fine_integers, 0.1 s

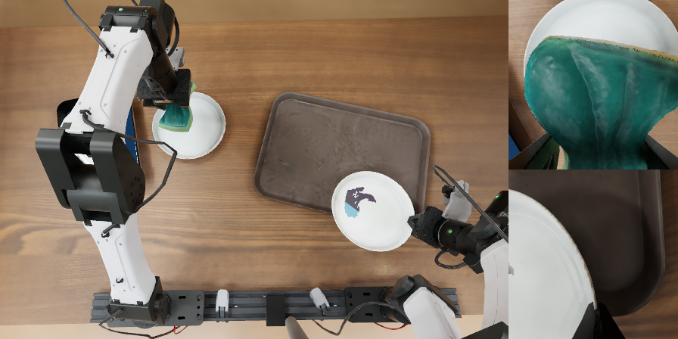R 169 -309 63, 38 23 -90, -36 -86 -37, 3. L 428 212 132, -1 -1 -100, -2 -100 1, 49. Camera 62 33 790, 30 1 -95, -2 -100 -1
16857,-30856,6270,-27157,6152,-4680,250,42770,21162,13229,31344,-239,-167,4879

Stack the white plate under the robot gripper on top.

19753,-29333,10685,-27078,5300,-6646,0,42750,21164,13219,31343,-240,-167,4441
